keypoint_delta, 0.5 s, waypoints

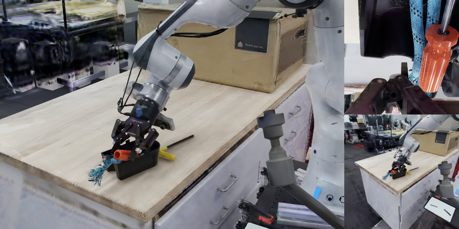R -137 541 999, -41 63 -66, 84 -1 -54, 59. Camera 620, 0 39 92, 100 0 0

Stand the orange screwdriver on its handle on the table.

R500499497548502473450503535
